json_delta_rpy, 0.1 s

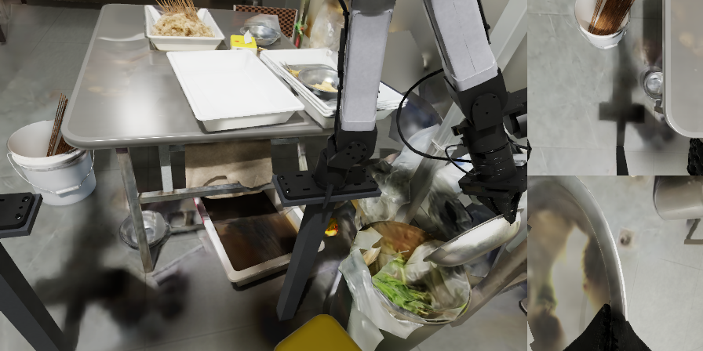R -169 -583 58, -50 -42 -76, -78 -17 60, 4. L 279 357 313, 46 0 -89, 0 -100 0, 94. Camera -414 -17 427, 72 -27 -64, -25 -96 12

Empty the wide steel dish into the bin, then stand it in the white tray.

{"right": {"position": {"x": 1.9, "y": 0.2, "z": -0.4}, "rotation": {"roll": 0.0, "pitch": 0.6, "yaw": 0.1}, "grip": 0.00}}
